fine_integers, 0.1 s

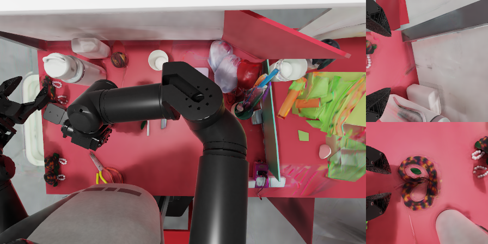R 230 96 83, 6 13 -99, 89 -45 0, 35. L 375 334 125, 78 -22 -58, -27 -96 0, 92. Camera 296 -203 848, -10 4 -99, -1 -100 -4
22987,9584,8315,-26064,-16016,-1808,3461,37495,33363,12475,26669,-3620,13650,9240

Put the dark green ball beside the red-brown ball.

23786,6476,8746,-24886,-18273,-1352,4412,37495,33363,12475,26669,-3620,13650,9240
